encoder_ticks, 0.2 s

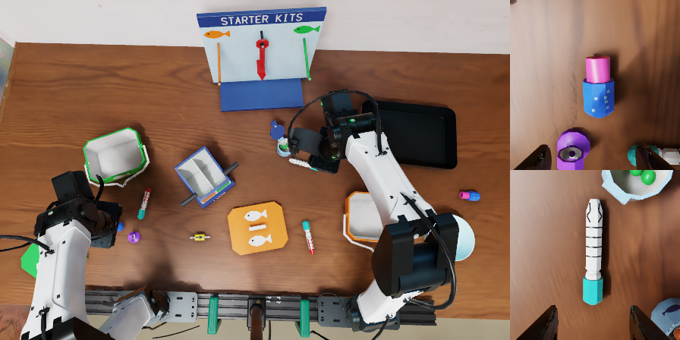R joints 14 114 87 -57 -9 -63, 381 -144 88, 6 17 -98, 97 -26 1, 35. L joints 26 78 45 -53 -8 -58, 192 376 82, 1 17 -98, 100 -10 -1, 45. Camera 145 6 874, 25 1 -97, 3 -100 0
2203,3344,3034,1398,1948,1331,35,2345,2938,2564,1444,1961,1384,45

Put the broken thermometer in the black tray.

2202,3365,3048,1389,1949,1341,35,2345,2938,2564,1444,1961,1384,46
